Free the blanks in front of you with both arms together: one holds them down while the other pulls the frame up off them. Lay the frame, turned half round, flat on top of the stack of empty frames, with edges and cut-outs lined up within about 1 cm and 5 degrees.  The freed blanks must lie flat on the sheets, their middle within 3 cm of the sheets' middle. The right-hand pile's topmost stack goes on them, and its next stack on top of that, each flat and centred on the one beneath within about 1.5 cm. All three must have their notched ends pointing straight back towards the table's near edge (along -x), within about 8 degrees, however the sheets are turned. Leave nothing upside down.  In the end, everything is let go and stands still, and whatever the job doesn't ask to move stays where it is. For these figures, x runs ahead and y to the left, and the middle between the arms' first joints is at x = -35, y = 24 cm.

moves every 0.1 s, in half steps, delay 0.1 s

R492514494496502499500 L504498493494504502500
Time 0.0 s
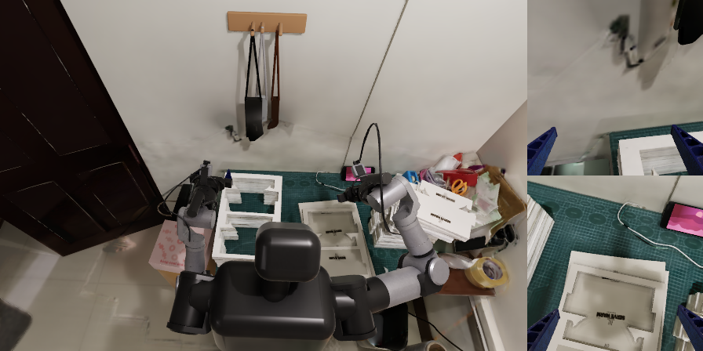C557 R591768402484582555596500527104e628740318 L457769432514526595599500485104e443791318

R483526486493504498500 L508496483489506505500
R464556469485506498489e501492502 L513484467478514511500e438464545
R450578458479508498489e498492509 L523482451467520514500e427444569
R444592450476508495485 L524474445464522519500
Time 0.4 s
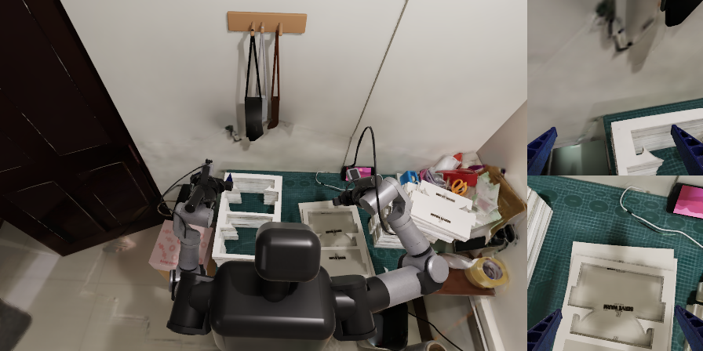C557 R585778396488587547598502521094e627741320 L460769425521544587597503475104e435784326

R440594451476510495491 L527474444461524518500
R437596448474510495487 L524472445461524518500
R439594447476510495491e472516539 L524474445461522518500e397360560
R439594447476510495486e471510538 L519480444460522520500e398344542
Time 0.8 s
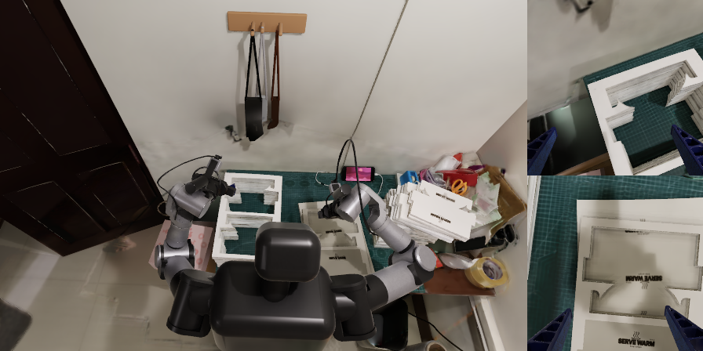C557 R572798386494595532599502512078e621746327 L467765412529570566590503457104e423765341

R441596448476510495490 L517482445461522522500
R447586453476508497489 L517480451466520518500
R455576459478508496493 L516482456469518515500e488394524
R469552474486506496494e478500525 L511488472478512511500e493424512
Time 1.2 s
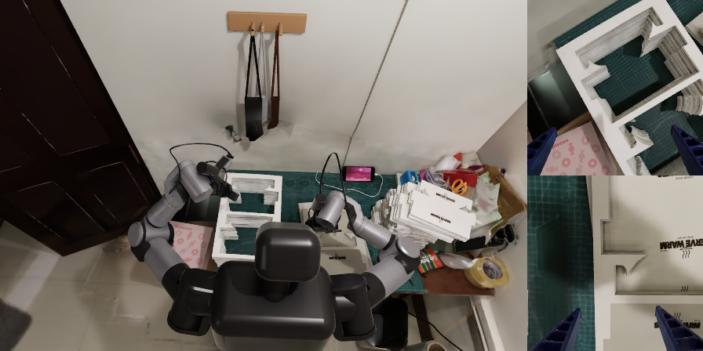C557 R562814378498598518600501505065e615751333 L470762401527586542583502444104e413743347

R480532481491504498500e492482521 L506492486487506506500
R496512495 L504498493494502502500
R498504499
hold
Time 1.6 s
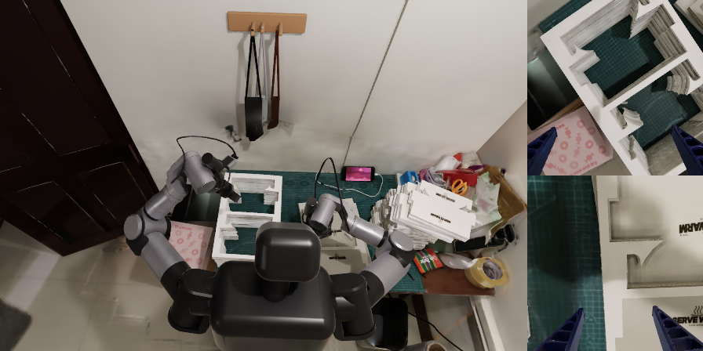C557 R559819374500599512600500502061e613751336 L471761398525591534580500440104e413734349

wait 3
R498514499504498501500 L511504495500504500500
R499526496508498500500 L521510487502508499500
R500556487515498500495 L546524472505518496487e486498489
R498578486523498501495 L563536461507524494487e483502486
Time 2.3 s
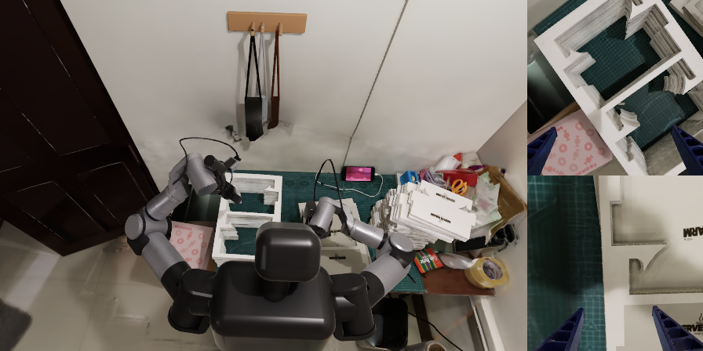C557 R558825375499598520600500503059e613753333 L477762396529589534576500435098e413736349

R498580480513498500500e509530466 L569544453507526496482
R499568484e497524484 L575544451509528495488
R501544498 L577544450508530493483e501516498
R503528495 L577544448508530493488e504514499
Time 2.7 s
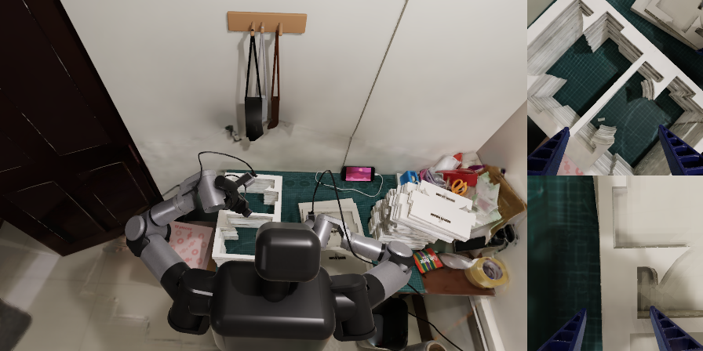C557 R558838373499597526600500504056e615758329 L492771386540586533562501421076e413739348

R502512499500500500460 L573544449509528495483
R501504498500500500460 L578544448507530494488
R500500500500500500460 L577542448507530494483
R500500500500500500471 L577542448508528493489
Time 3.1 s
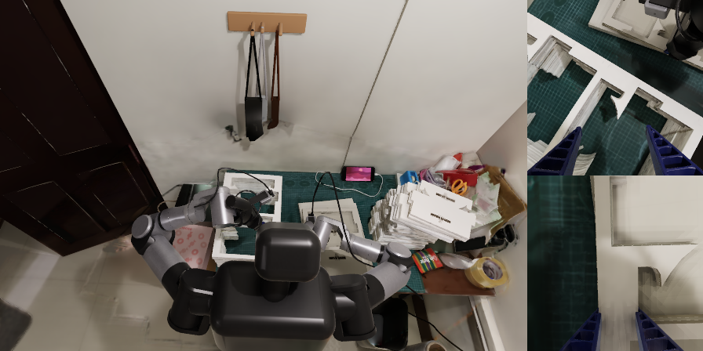C557 R558840373499597526600500504030e614759328 L508779377550582529544505411054e417745349

R500500500500500500471 L577544448508528493484
R500500500500500500471 L578544446507530494489
R501498512 L576544446507528496483
R502494522 L576544446507528494488
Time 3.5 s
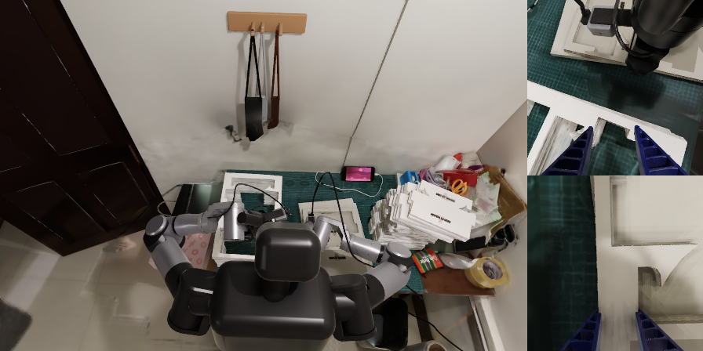C557 R558840373499597525600500504030e614759328 L522786368558578524528509404036e423753350

R504494551502504499490 L576546446507530494483
R506496569 L576548453507528494488
R508496577502504499490 L576552459507530494485
R509496574502506499490 L575556465508530493490
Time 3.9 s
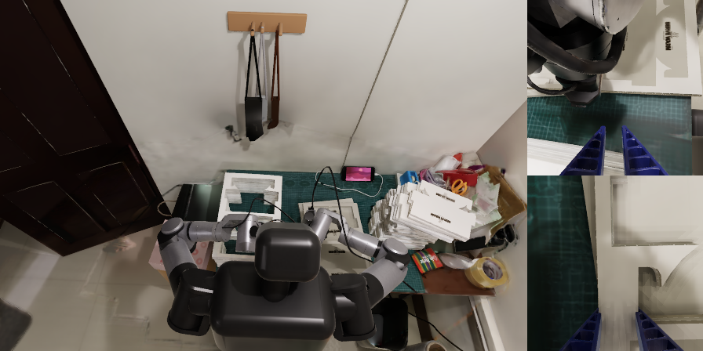C557 R559839382499597525600500502030e611759332 L538795358566574516507515401014e433761351

R508496577502506499490 L573562481507526496489e546544486
R508496577 L571568487505524496495
R507496573502506499490 L568572505503518497500
R508496569502506499490 L563576515503516497500
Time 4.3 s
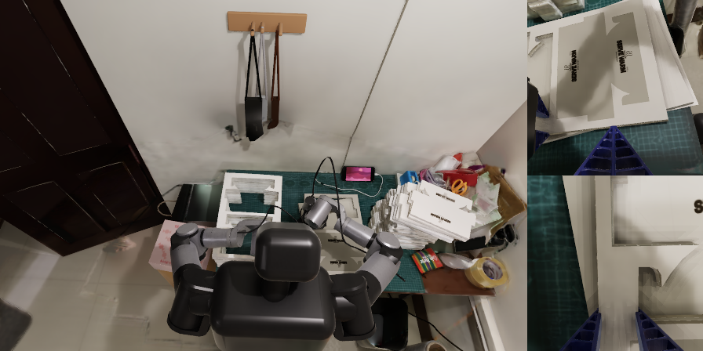C557 R560839396500597525600500499030e605758338 L554807354571570507488521403000e442769349

R506496550 L558578527505516496500
R506496536 L556578534505516496500
R503496518 L547572534504514499500
R501496510 L541564532504512499500
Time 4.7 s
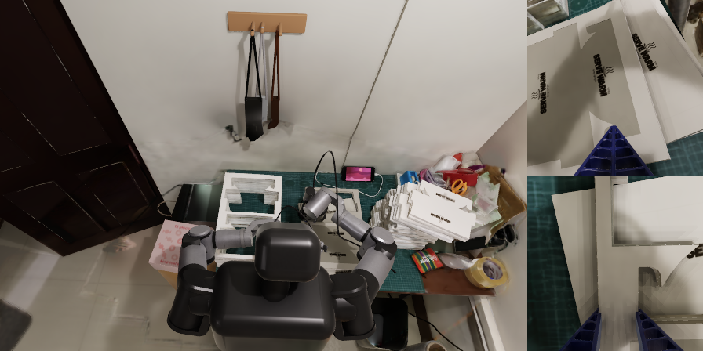C557 R561839404501597525600500497030e601758342 L568824359574567498475525406000e452771348

R500496506 L528544525504508499500
R500496506 L516528518
R501496504 L509512508
R501496504 L503504503
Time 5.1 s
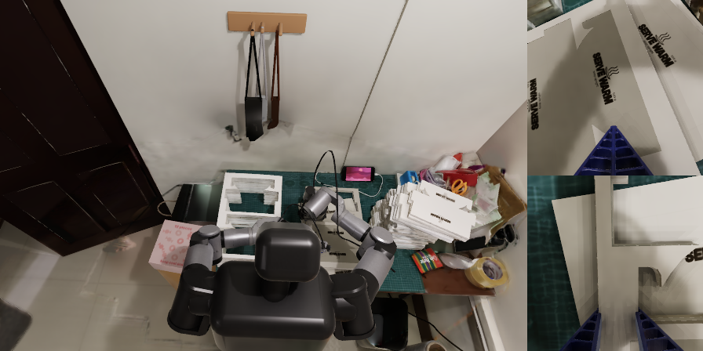C557 R561839405501597525600500497030e601758342 L572830362574567497472526408000e458771348

R501498504
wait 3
L512504499
L524510497
L541518496
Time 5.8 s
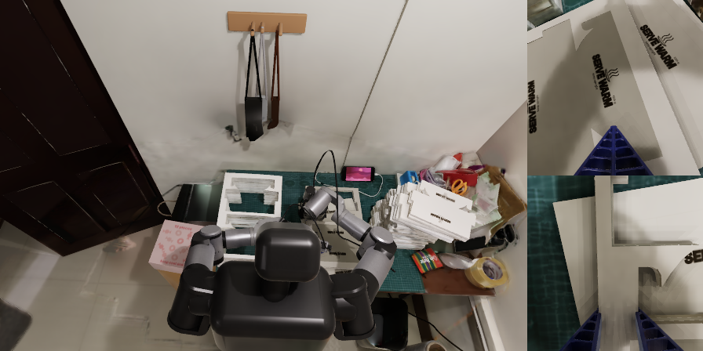C557 R561839405501597525600500498030e601758342 L575831362574567497472527408000e461772348

L549526498
L535526498
L513526502e521492502
L503522503e512490507
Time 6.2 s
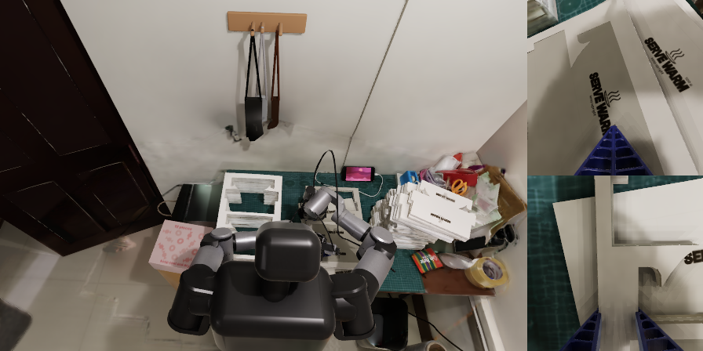C557 R561839405501597525600500498030e601758342 L582835361574567497472526408000e469772346

L504518501
L502512499
L496510501
R499496498501502498490 L494510500
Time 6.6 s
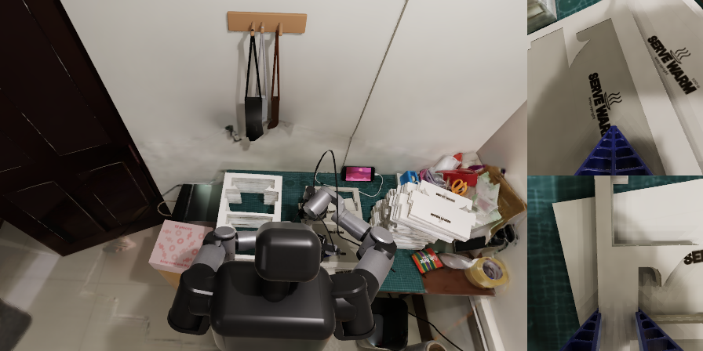C557 R561839405501597525600500498030e601757342 L583837361575566497472527408000e470771347

R499492498501502496490 L494508500
R499484498 L494508500
R499478498499500496490 L494508500e501488510
R500470500 L496508499e501486512
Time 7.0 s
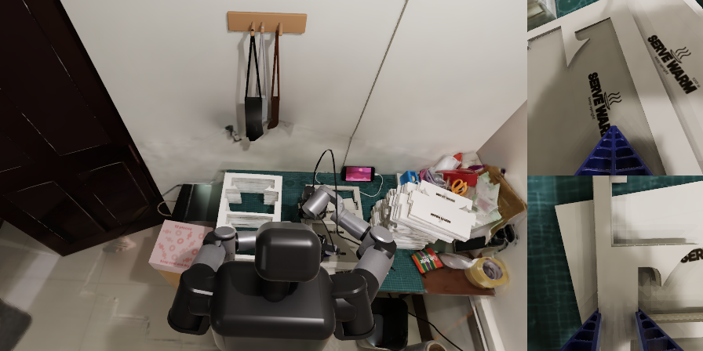C557 R561837405503597526600498497030e601757343 L583837361575566497472527408000e470771347

R499466498 L496506499
R499472498 L496500499
R499480496 L496494499
R500490494 L494482500
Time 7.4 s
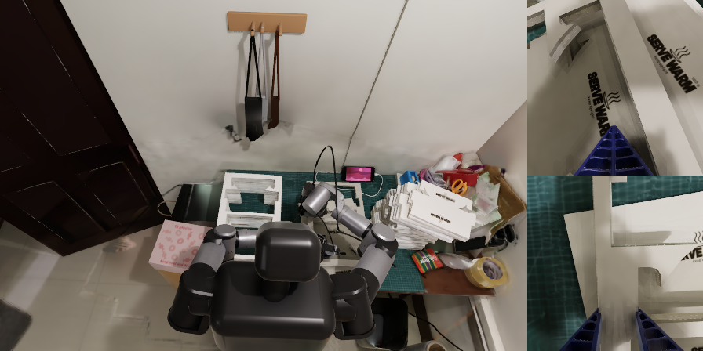C557 R561831406504596526600497497030e601754344 L583837361574567497472527408000e470769348

R501498496 L494470502
R501502496 L466442504
R500502494 L435418505e415462537
R496490493498502499490 L417412508501500498514e399456534
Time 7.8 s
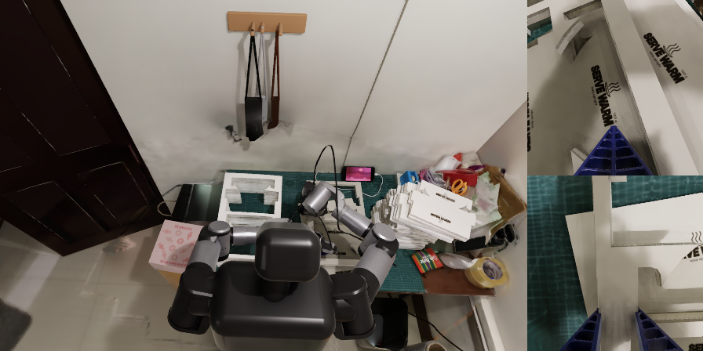C557 R561830406504596526600497497030e601753344 L574828363573568498473526407000e460765352

R493478492496506499490 L418412505499500498506
R483450492496512501490 L402410520492478502513
R478430490496516501490 L387408535487458506509
R474416491496516501490 L384408536487456506522
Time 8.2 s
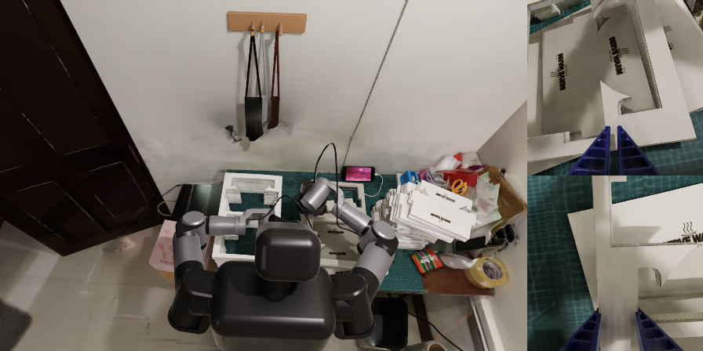C557 R559821404506597523599496488030e600750347 L552812368570571506488520403015e440756355

R474414489494518502490 L384412538487456506516
R476422490494516502490 L383412543485454506523e420454482
R479430492496514501490e488444522 L383412543486456508516e427450480
R485452492498512501490e496446516 L382412545488454508523
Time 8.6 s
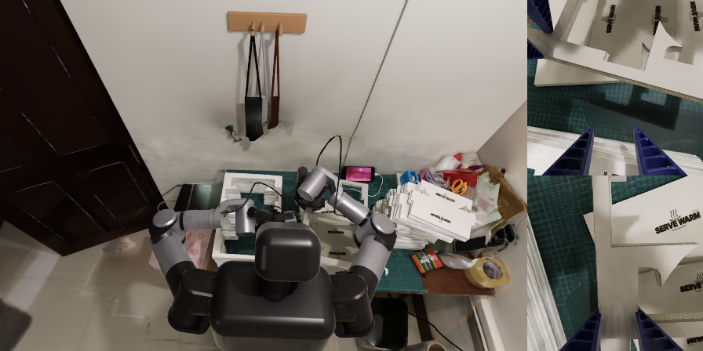C557 R555806402507598519597497478030e597744350 L529798376561577519516511402041e424747353

R496470499499506498490 L382412547488454508515
R496490495 L382412547488454508523
R501498496 L381412549490454507516
R501502496e505470503 L382412551490454507523
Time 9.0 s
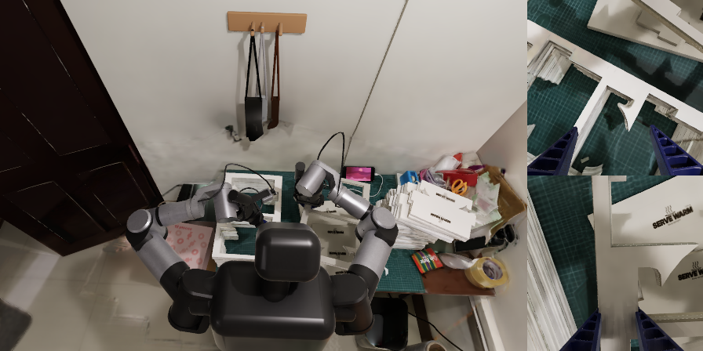C557 R553800402508598519596497474030e597737353 L499780387545584530552503414074e411732347

R501502496e507464502 L382412551488452508515e477448480
R504500501 L395420547490456507519e488460487
R501504498 L408430542491462505512
R501504498 L439450528493474504510
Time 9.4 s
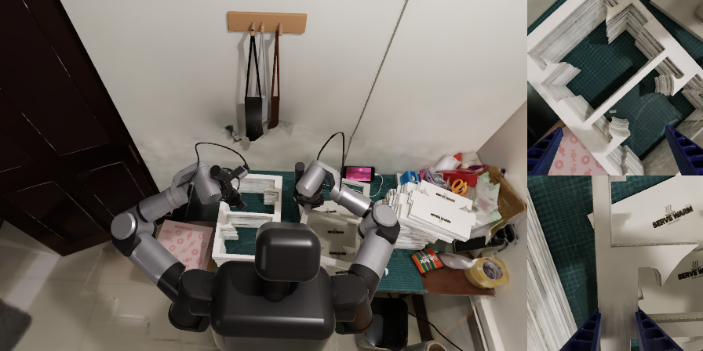C557 R553800402508598518596497474030e597734353 L478767395530590533573501432096e406723344

Re504474501 L466464518496482501505
Re504474501 L490482507499492498500
L501492502
L506494500
